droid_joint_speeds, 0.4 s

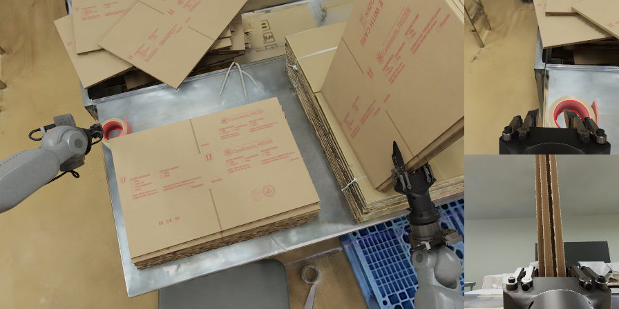R joints 87 -52 -125 90 60 33 -39, 468 -467 363, 89 24 38, 26 -97 0, 36. L joints 152 43 -85 -73 -128 10 -33, 670 382 131, 60 16 -79, 26 -96 0, 42. Camera 159 -41 1096, 38 -2 -92, -6 -100 0

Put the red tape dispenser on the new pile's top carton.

[0.15, 0.01, 0.10, -0.20, 0.60, -0.56, -0.14, 1.00, 0.29, 0.30, -0.01, 0.61, -0.09, 0.19, 0.29, 0.53]
